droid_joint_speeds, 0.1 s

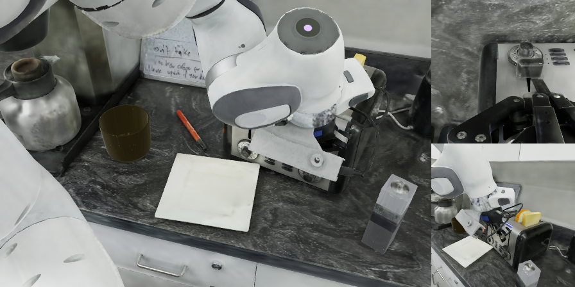R joints -39 -13 8 -156 39 164 -53, 410 -259 145, 42 -10 -90, 24 97 0, 0. Camera -210 -244 700, 71 19 -68, 26 -96 0

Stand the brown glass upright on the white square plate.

[-0.03, -0.48, 0.16, -0.07, -0.40, -0.54, 0.25, 0.61]
